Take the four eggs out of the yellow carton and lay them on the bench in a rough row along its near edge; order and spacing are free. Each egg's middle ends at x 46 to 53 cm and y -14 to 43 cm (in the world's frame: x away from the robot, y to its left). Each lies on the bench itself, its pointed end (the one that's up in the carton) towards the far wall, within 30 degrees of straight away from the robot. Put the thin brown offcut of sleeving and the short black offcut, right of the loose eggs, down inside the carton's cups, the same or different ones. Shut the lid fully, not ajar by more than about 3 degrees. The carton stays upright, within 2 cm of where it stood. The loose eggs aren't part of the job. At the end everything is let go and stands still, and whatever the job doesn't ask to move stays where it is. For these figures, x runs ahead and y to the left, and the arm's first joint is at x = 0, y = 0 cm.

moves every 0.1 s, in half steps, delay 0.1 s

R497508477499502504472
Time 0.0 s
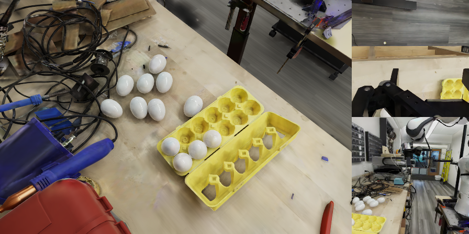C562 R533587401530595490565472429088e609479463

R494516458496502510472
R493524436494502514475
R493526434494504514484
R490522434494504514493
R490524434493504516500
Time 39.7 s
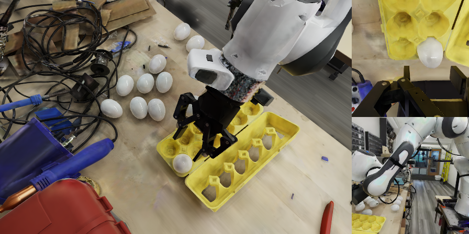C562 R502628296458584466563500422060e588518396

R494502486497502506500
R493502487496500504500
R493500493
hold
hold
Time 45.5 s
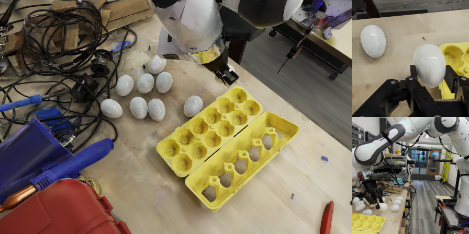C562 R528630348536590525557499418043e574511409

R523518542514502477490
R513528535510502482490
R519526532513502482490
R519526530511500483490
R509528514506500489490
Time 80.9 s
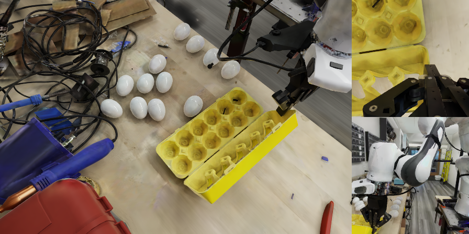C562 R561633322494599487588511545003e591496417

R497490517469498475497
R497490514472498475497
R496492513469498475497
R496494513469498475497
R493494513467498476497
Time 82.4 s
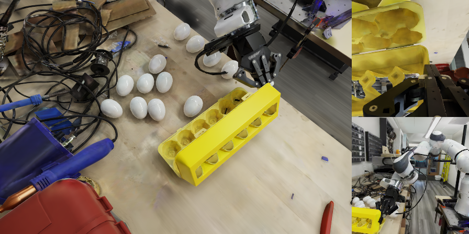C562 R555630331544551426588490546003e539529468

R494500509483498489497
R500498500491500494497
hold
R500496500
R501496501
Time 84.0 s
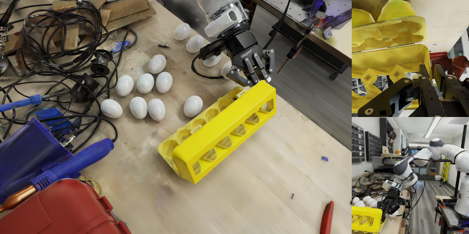C562 R553630334546544423588490546016e537536476

R469470557500496500500
R472458540503492506500
R475446526507490510500
R483442494510488513500
R490446476510486513500
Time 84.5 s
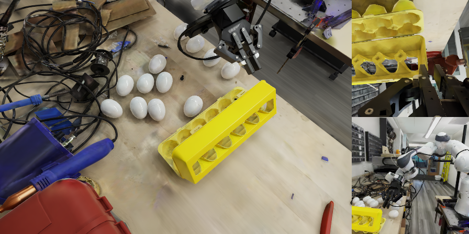C562 R546620344547549427586493551016e544524483

R498460451509488511500
R504472439507490510500
R511486435507492510500
R507494436507492510500
R504510442507494507500
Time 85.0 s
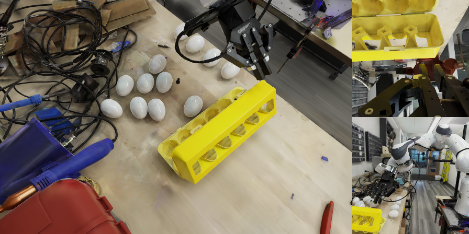C562 R547611331548559435581498559016e548513468

R504522442504494504500
R497532455506494506500
R493532462506496506500
R476522499509498508500
R466516531510500510500
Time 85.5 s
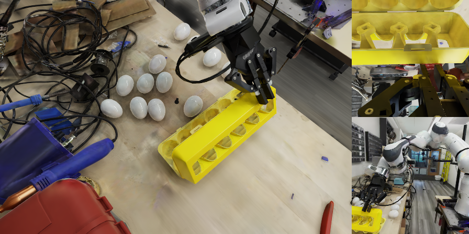C562 R547616320547565441578500562016e547514455

R459518553513500510500
R466524548513498507500
R473536535511498508500
R475536528511500508500
R483526520509500506500
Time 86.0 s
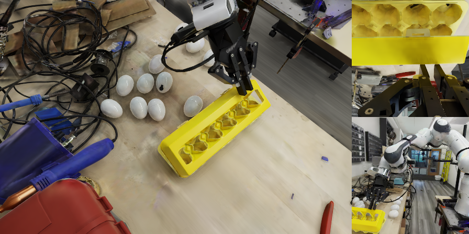C562 R538623331542574448578500562016e550510454

R489522511506500506500
R490522510504500504500
R490524510504500504500
R494514506
R494510503503500503500
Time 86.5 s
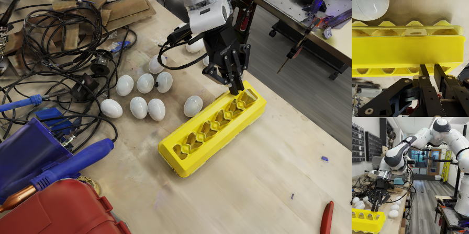C562 R536628334539578451578500563016e551509452

R494512503
R494516503504500501500
R494514503503500503500
R496512501
R496508501501500501500
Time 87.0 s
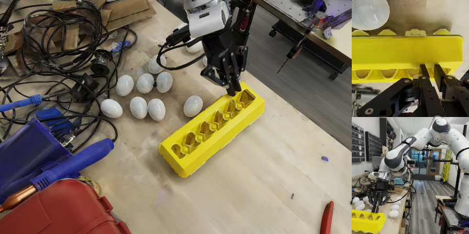C562 R535631335537580453578500563016e551509451

R497508503
R497508500
R497508500
R497506500
R499506501
R499506501
R499506501
R499506501
R499506501
R499506501
R499506501
R499506501
R499506501
R499506501
R497488503506500503500
R494468506509500506500
R513446501516500513540
R534438494521500515540
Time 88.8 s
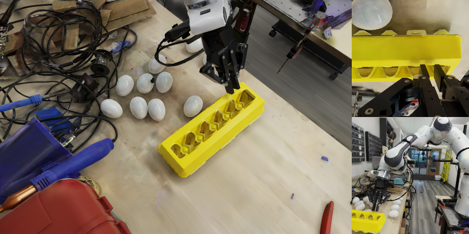C562 R534627336535583457578500562017e555505449

R554448488527500521540
R554456486527500521540
R548464488526500520540
R545466488524500518540
R534472491520502517534
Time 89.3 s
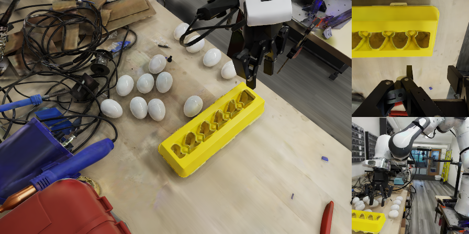C562 R546615333519595477578500563057e576491440

R528478491516502513526
R510492499507500504517
R499498499503500500508
R494500500
hold
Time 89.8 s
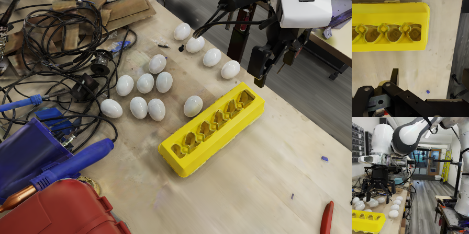C562 R551611332511598485579500562088e583489437

R503498497
hold
hold
hold
hold
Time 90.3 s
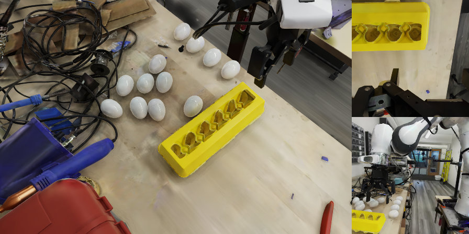C562 R551611332511598486578500562087e583489437

hold
hold
hold
hold
hold
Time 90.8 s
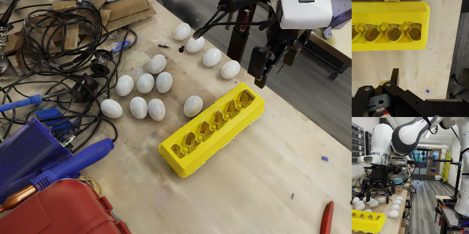C562 R551611332512598485578500562087e583489437

hold
hold
hold
hold
hold
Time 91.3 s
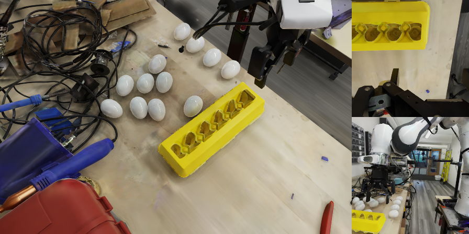C562 R551611332512598485578500562087e583489437

done
